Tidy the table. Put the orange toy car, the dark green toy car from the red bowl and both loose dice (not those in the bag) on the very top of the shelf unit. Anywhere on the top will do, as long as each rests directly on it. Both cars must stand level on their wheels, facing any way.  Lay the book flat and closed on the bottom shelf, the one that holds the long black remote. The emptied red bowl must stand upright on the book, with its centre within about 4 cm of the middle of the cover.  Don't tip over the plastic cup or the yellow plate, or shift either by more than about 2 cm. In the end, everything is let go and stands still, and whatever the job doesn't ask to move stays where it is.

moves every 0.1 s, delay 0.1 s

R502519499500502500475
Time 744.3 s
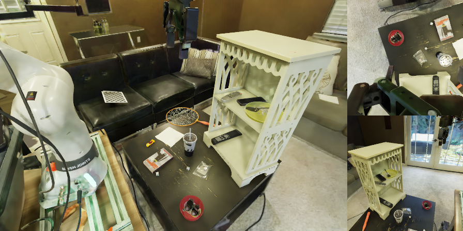C536 R502534362494600502465495594085e392477329

R504537499500504500475
R507561498501507500478
R509577496501510500489
R509588495502512500500
R509592495502513499500
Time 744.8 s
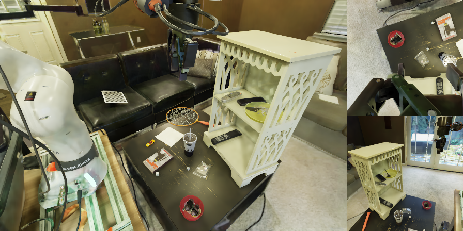C536 R504550362493600503470495595060e393476330

R509594495502515499500
R509594496501516499500
R509593496501518500500
R510593497501519500500
R511593497501520500500
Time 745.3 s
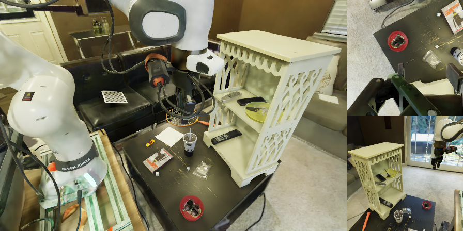C536 R507585360494600505486494599060e403473334

R512594496500521501500
R513595495499521501500
R514597494498521501500
R515598494497521501500
R515600494495521501500
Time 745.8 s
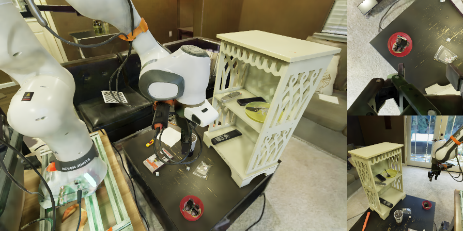C536 R510622359496600508512493599060e434473345

R516601494494519501500
R518601495493516501500
R520603496493514500500
R520605496494513500500
R519606495495512500500
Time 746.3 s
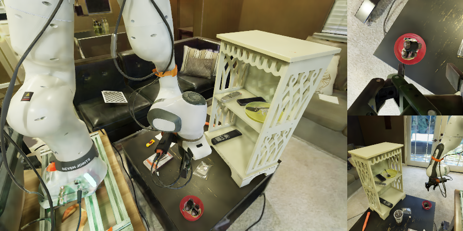C536 R512652358496600501533500594060e466487357

R519607495495512500500
R517602495496511499500
R515596497496511498500
R512582499497510498500
R510568499497509498500
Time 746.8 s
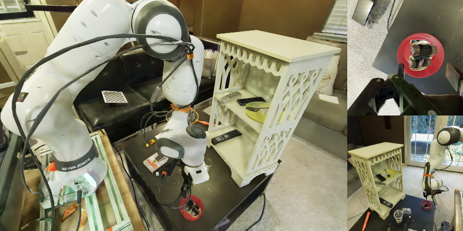C536 R514686355495600495543507590060e491516361

R510551500499507498500
R510539500499505497500
R510523501500504497500
R509513502500503497500
R508505502501503498500
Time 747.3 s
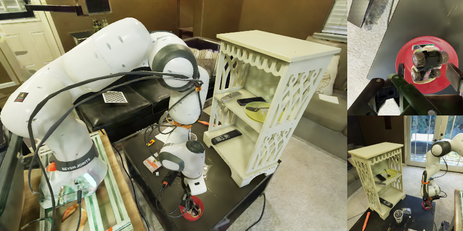C536 R514703354495600493546509588060e497534362

R507501502501503498500
R506500502501503498500
R505500501501503499500
R503500501
R502500500
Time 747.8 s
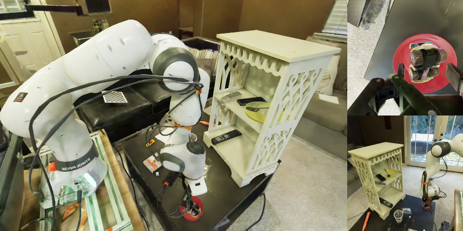C536 R516704355496600494548507588060e498535362

hold
hold
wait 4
R499515500
R499530500499499500500
R499538500
